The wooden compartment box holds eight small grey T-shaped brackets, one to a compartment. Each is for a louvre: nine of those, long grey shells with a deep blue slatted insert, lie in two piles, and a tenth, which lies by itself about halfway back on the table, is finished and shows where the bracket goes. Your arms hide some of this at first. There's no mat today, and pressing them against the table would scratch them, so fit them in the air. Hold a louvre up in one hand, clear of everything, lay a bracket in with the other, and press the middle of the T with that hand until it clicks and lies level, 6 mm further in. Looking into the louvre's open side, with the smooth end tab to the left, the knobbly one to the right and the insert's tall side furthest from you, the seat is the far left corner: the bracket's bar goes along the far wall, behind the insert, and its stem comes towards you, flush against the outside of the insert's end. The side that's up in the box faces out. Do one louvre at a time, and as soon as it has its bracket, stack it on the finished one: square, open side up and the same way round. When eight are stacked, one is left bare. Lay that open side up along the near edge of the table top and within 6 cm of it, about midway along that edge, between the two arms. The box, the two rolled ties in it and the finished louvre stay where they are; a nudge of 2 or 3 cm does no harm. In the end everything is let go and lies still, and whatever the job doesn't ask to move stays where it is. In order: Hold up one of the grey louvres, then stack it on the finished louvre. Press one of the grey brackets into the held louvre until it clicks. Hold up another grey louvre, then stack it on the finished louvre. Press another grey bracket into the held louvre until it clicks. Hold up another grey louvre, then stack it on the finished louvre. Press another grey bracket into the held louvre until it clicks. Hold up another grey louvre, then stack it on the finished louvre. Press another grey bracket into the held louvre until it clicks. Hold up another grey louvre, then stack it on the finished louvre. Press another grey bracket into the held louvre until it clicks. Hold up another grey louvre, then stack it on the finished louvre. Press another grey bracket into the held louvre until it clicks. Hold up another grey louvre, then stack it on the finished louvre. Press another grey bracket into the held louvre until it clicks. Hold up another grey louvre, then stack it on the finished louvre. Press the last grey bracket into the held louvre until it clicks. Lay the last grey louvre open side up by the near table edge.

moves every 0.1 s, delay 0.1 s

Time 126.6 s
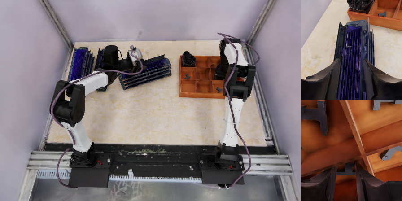C561 R586736409523596487455499411030 L480697414585525546540526412038

L456500513493479500500
L461505510492481500500
L456504513493479500500
L453504515494477499500
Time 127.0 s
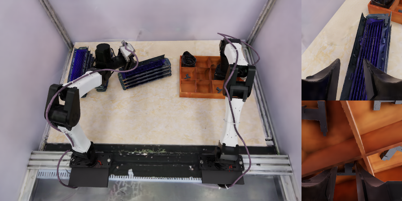C561 R586736409523596487455498411030 L470693418576526560554525420038

L459506512494480499500
L456508514495479499500
L454508516495478498500
L460508513496480498500
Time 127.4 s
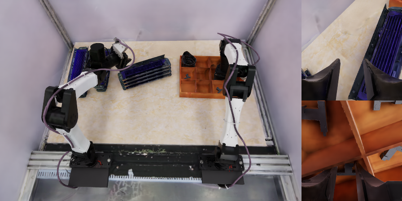C561 R586736409523596487455498411030 L459693422564527571568523430038

L457508516496478498500
L455508517497476498500
L462506515499480498500
L458509518499477497500
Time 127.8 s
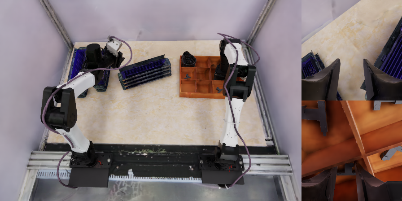C561 R586736409523596487455498411030 L449695426551530581579521443038

L456513520499475497500
L455518522499472497500
L453525524498470497500
L455532525498469497500
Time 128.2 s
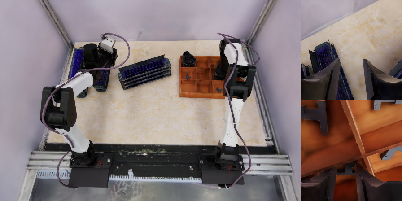C561 R586736409523596487455498411030 L438696431530529591591520463038

L458532524498470497500
L466523520500476497500
L471515518502478497500
L475509518503481497500
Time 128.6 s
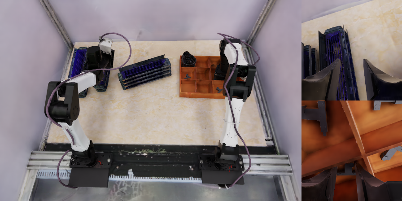C561 R586736409523596487455498411030 L430705434512534593596519481038

L477507518504482498500
L480508517503485498500
L483508514503488498500
L486506513504490498500
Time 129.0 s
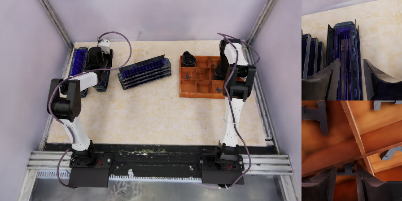C561 R586736409523596487455498411030 L425709436499534594598519494038

L488505512504492498500
L490506511504493498500
L491508510503495498500
L493508509503495498500
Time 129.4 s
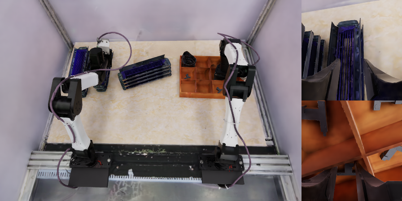C561 R586736409523596487455498411030 L424711437495533594598519499038

L493507508503496498500
L494506508502496498500
L493505507502496499500
L493506506502497499500
